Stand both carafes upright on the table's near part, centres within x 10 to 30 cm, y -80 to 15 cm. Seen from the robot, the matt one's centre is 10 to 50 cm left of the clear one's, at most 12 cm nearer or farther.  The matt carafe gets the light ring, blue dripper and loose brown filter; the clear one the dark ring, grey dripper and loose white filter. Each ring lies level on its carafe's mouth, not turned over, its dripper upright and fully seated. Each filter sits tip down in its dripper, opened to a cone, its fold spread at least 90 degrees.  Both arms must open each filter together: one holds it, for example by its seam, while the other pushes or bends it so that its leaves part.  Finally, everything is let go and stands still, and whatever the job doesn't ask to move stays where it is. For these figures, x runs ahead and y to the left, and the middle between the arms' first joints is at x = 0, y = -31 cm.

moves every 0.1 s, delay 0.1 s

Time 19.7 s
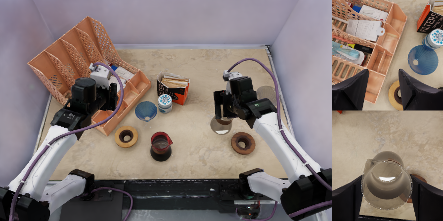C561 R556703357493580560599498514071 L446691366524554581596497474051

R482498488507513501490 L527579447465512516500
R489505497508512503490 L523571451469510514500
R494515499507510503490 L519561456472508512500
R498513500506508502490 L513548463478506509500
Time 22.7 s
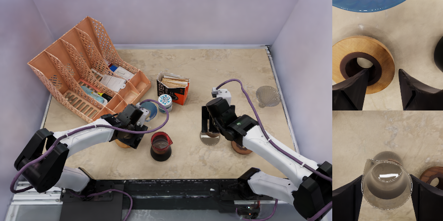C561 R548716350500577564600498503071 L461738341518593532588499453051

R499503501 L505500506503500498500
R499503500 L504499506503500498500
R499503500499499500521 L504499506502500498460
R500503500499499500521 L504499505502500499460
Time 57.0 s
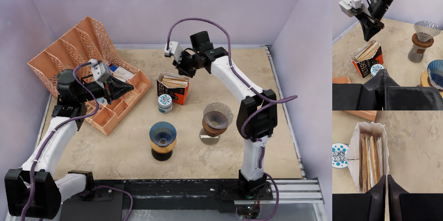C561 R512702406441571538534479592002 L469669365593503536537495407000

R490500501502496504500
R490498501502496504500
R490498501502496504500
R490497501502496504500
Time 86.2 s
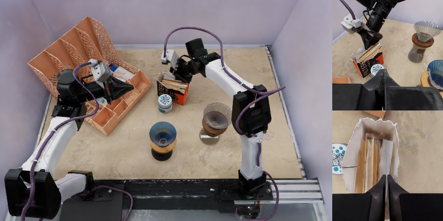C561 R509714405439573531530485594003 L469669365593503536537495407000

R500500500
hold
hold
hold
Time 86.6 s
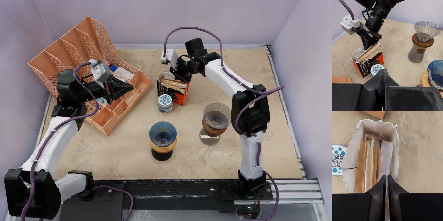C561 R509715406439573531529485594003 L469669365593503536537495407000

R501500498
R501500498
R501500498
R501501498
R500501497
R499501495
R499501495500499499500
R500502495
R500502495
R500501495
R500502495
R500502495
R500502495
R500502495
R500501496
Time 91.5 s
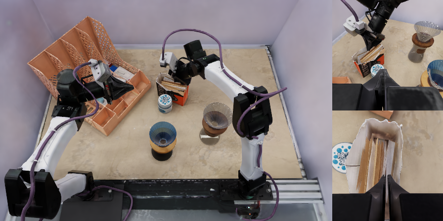C561 R508714402440574529527485595003 L469669365593503536537495407000

R498496502
R498496502
R498496502
R498496502
R498496502
R498496502
R498496502
R498496502
R498497502
R498497502
R499497502
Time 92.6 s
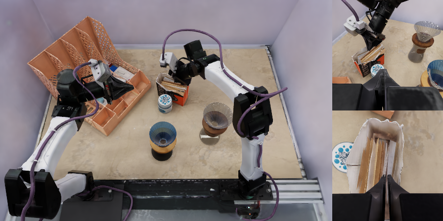C561 R508714401439574529527486595003 L469669365593503536537495407000

R499497502
R499497502
R499497503
R499497503
R499497503
R499497503
R499497502
R499497502
R500497503
R500497503
R500497505
R501497506
R502497508502501501500
R502496509
R502497510
R501496511
R502495512503501501500
R503496512
R505498511
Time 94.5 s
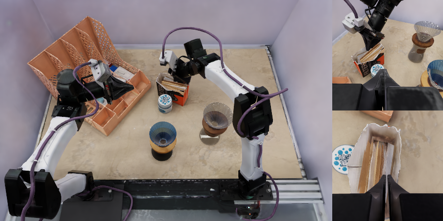C561 R507712402438573530527484595003 L469669365593503536537495407000

R505496511502502501500
R505493511503502501500
R505494509
R504490508503501501500
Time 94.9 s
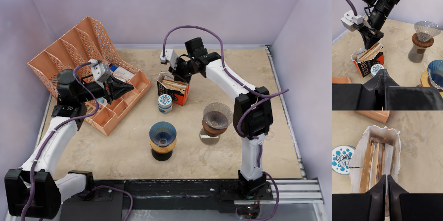C561 R508711403438572531528483594003 L469669365593503536537495407000

R504486509504501501500
R503484510505502502500
R503482511505503502500
R500483511505504501512
R497484513505505501512
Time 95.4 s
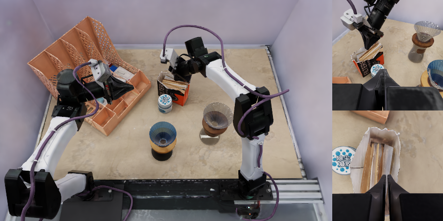C561 R508710404438571532529483594004 L469669365593503536537495407000

R494486514505506501509
R492489515504508500500
R491492514504508500494
R489495513503507499494
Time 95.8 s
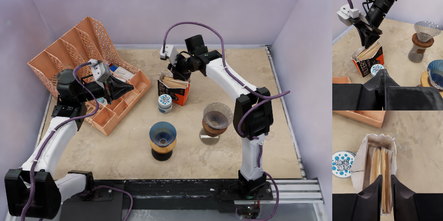C561 R507706405438570536533482593013 L469669365593503536537495407000

R492501512502506499495
R496505512502505499500
R499510511501505498500
R501513510501504497500
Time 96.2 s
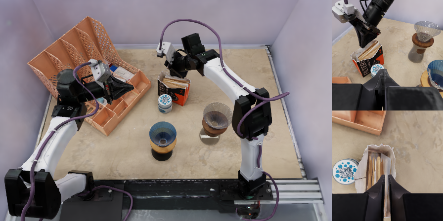C561 R503703406438568538536481591005 L469669365593503536537495407000

R501513509500503497500
R501513509500503497500
R501514508500502497500
R501513508500502497500
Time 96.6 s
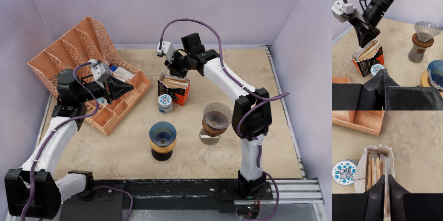C561 R504703406438568539537481591005 L469669365593503536537495407000

R501512507500502497500
R500508506
R500501504
R499496503
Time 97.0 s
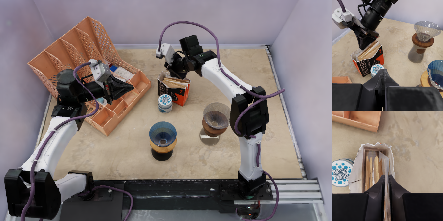C561 R504708408441570539538481591005 L469669365593503536537495407000

R499494502
R499496501
R500497500
hold
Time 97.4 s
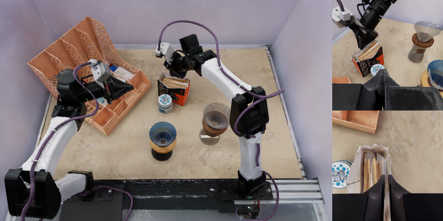C561 R504707409441570541539480590005 L469669365593503536537495407000

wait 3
R500500499499499501500
R500499499497499501500
R500500499495499501500
R500501499493498501500
R500508496490498500500
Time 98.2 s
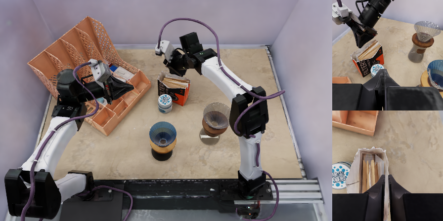C561 R503704410440568542539479590005 L469669365593503536537495407000

R501514492489498499500
R503516491489498499500
R504515491491499499500
R504511493493499500500
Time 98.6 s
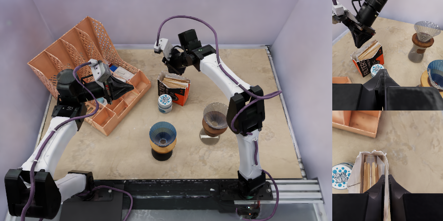C561 R502704410440570538537483591005 L469669365593503536537495407000

R504511494494499500500
R503511495494499500500
R503513496495500500500
R503513498496500500500
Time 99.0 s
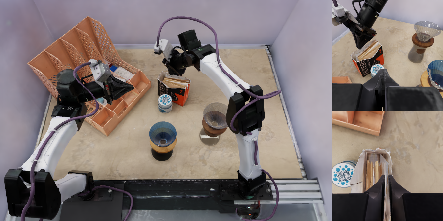C561 R502705409439572535536486592005 L469669365593503536537495407000

R502512498496500500500
R502514498496500499500
R502516499496500499500
R503517499496500499500
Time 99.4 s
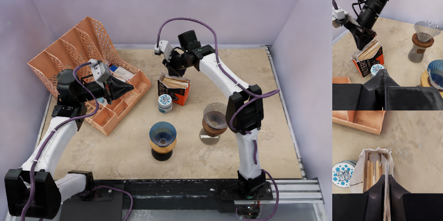C561 R502707408439572533536488592005 L469669365593503536537495407000

R503514498496500499500
R504511497497500499500
R504510496497500499500
R504510495497500499500
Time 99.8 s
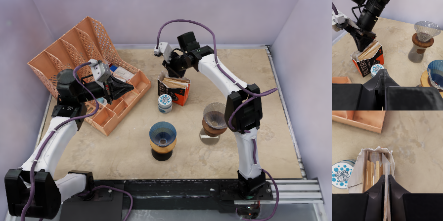C561 R502710408440573532536489593005 L469669365593503536537495407000

R504510495497500499500
R504511495496500499500
R504511495496500499500
R504511495497500499500
R504510495497501499500
R504510496497501499500
R504509496497500499500
R503507497
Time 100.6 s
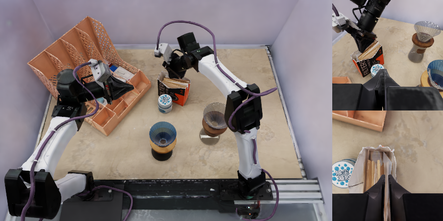C561 R503711408440574531536490593005 L469669365593503536537495407000

R502505498
R502505498
R501504498
R501504498
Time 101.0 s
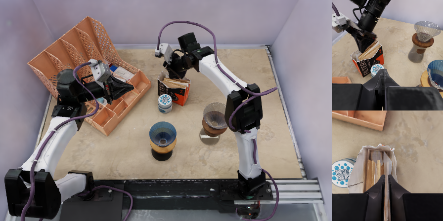C561 R503711408440574531536491593005 L469669365593503536537495407000

R501504498
R501504498
R501504498
R501504498
R501504498
R501504498
R500500500500500500500
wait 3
R500499500
hold
R499497501501500500495
R499496502501500501495
R498496504
R497497505
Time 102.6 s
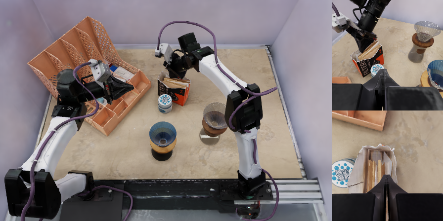C561 R503711408440574531536491593000 L469669365593503536537495407000

R497497506
R497496507
R497496507
R497496506
R497497506
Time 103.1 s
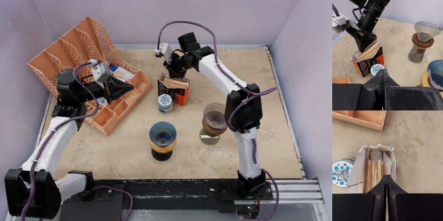C561 R503711408440574530536491593000 L469669365593503536537495407000

R497498506
R497500505
R497502505
R497503504
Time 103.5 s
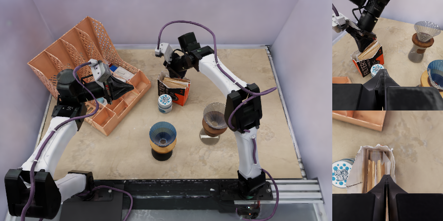C561 R503711408440574531536491593000 L469669365593503536537495407000

R497504504500500500500
R497503504
R497503504
R497503503
R497503503
R497503503
R497503503
R497503503
R497503502
R497502502
R498501502
R498498502501500501500
R498496502
R498493502502500501500
R498491502
R498490502503500501500
R498489501503500501500
R498489501503500501500
R498489502503500501500
R498489501503500501500
R498489501503500501500
R498490502503500501500
R498491502
R499494502502500501500
R499497502
R499500502501500500500
R498502502
R498503502
R499504502500500500500
R499504503
R499504503
R499504502
R499504502
R498504502
R498503502
R499503502
R499503503
R499503503
R499503502
R499503502
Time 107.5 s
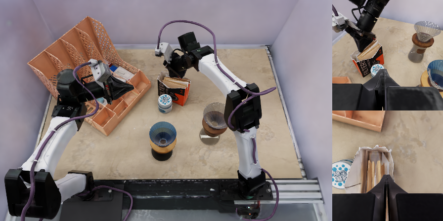C561 R503711409440574531536490593000 L469669365593503536537495407000

R500503501
R500503500
R501503499
R501503498
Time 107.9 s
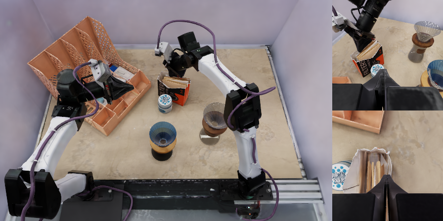C561 R502711410439573532536490593000 L469669365593503536537495407000

R501503498
R501503497
R501502496
R503502494
R504502492
R505501490
R506501488497500499500
R507501486497500498500
R507501486496500498500
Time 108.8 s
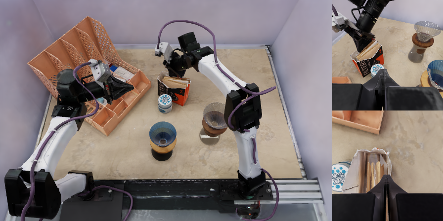C561 R502711410439572533536489593000 L469669365593503536537495407000

R506501485496500498500
R507501486496500498500
R506501487496500498500
R507501487496500498500
R507500487497500498500
R507499487497500498500
R506496486
R506493487498500499500
R507491487
R507488487499500499500
R506487487
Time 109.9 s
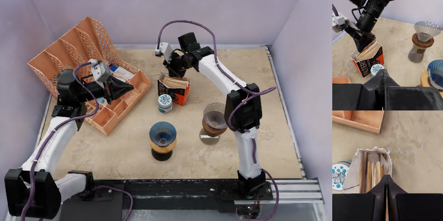C561 R502711410439573532536489593000 L469669365593503537537495407000

R506486488
R506486489
R506486489
R506486489
R507486490
R508486492500501500500
R507486494
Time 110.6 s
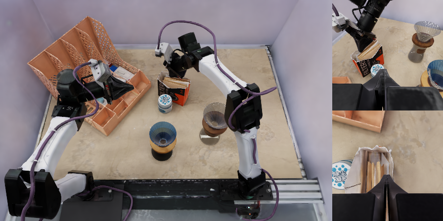C561 R503711409440573531536490593000 L469669365593503537537495407000

R506486496
R507486498
R507486499502501501500
R507486499
R507486499
R507486499
R507486499
R507486499
R506486499
R504487500
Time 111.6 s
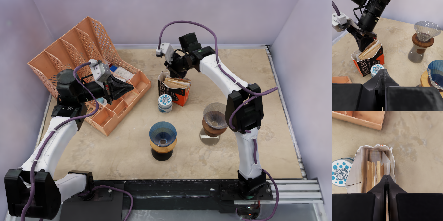C561 R504711408440574531537491593000 L469669365593503537537495407000

R500488502503500501500
R497490502503500501500
R496493503503499501500
R496494503503499501500
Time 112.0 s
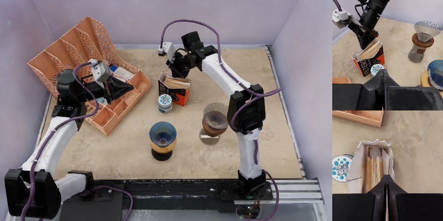C561 R506709407441574532538491592000 L469669365593503537537495407000

R496495503
R496495503
R496495503
R497495503
R497495504
R498496503
R499497503
